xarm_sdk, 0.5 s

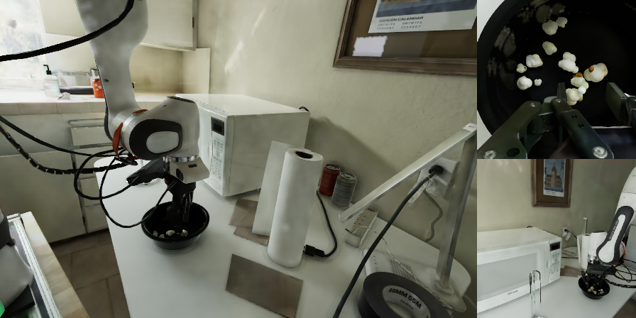R 380 -56 33, 0 1 -100, 83 56 0, 46. Camera 55 -513 453, 72 60 -36, 66 -75 8
arm.set_servo_cartesian([379.6, -55.6, 32.8, 180.0, -0.5, 124.2])
arm.set_gripper_position(443)

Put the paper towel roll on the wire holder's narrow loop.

arm.set_servo_cartesian([379.4, -56.6, 70.9, 179.9, -0.3, 124.3])
